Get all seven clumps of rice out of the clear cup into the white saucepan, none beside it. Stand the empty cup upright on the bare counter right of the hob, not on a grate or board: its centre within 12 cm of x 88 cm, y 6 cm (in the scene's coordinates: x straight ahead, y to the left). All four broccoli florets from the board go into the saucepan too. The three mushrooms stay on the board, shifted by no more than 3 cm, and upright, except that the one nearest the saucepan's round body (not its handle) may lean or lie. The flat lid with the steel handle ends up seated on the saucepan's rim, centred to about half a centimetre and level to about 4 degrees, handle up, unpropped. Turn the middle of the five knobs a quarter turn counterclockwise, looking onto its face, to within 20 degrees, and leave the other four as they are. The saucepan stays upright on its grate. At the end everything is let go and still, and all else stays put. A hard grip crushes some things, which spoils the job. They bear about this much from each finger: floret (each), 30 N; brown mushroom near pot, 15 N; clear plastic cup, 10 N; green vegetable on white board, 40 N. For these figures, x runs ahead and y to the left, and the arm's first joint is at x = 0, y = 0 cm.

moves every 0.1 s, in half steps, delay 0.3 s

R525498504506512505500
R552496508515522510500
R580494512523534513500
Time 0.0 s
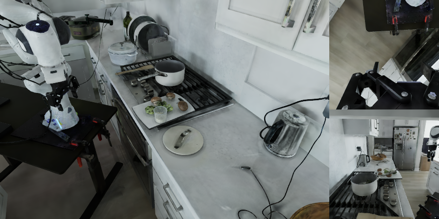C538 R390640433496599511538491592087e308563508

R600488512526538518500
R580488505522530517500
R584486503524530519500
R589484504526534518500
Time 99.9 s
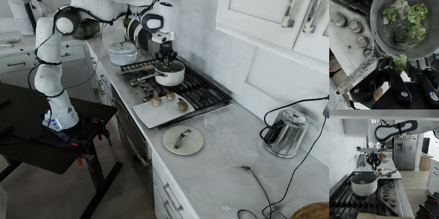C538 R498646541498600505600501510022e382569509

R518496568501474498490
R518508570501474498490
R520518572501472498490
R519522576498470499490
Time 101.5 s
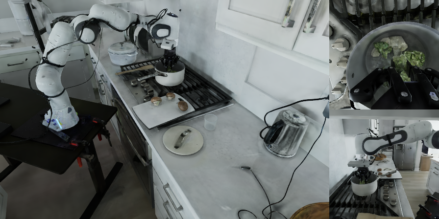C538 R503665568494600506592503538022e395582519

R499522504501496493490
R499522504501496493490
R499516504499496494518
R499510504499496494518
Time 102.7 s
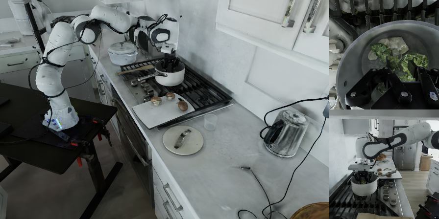C538 R503670569496600507592501539040e395582519

R495492496
R498496496
hold
R503504500
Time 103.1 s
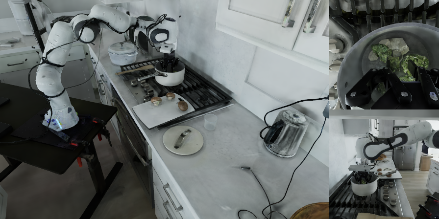C538 R502670569497600506592500540040e394581519

R504504498
R506502499
R506502499
R504502501
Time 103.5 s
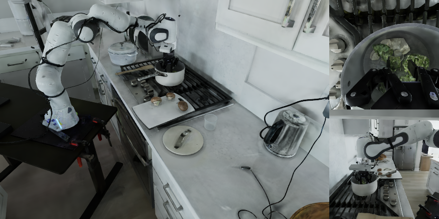C538 R502669569497600506592500540040e394580519

R504502501
R504502501
R503502502
R503502502
R503502502
R503502502
R503502502
R504472501
R506444499
R505404494499500502508
R499374489499498504508
R500364462499504504507
R501366437498510503500
R501408414498516503500
R499448405499518504500
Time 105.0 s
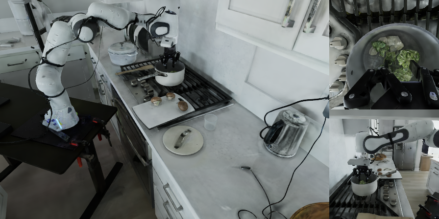C538 R504658568498600507592499540048e393580519

R496478402498520506500
R488494432499516507500
R482498432499518507500
R479498430502520507500
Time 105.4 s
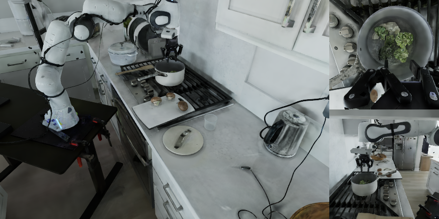C538 R507645556500600506594498534048e392578515

R478496419502522507500
R477494436502518507500
R477492436503520505500
R478494434503522505500
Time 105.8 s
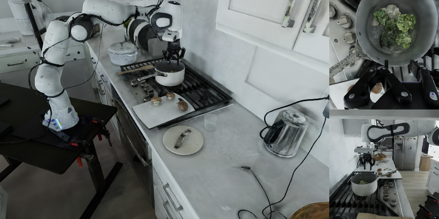C538 R510645544500600504596499527048e392577512

R480496426505524504500
R479496443505520504500
R481496440505520504500
R484498439506522502500
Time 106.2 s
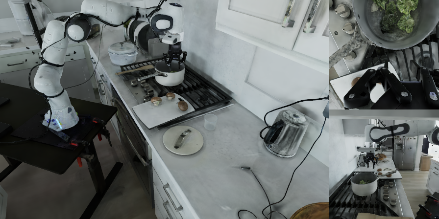C538 R511646532500600502598500519048e392576509

R487500429506524502500
R485500448507520501500
R488500444507522501500
R487502442507522501500
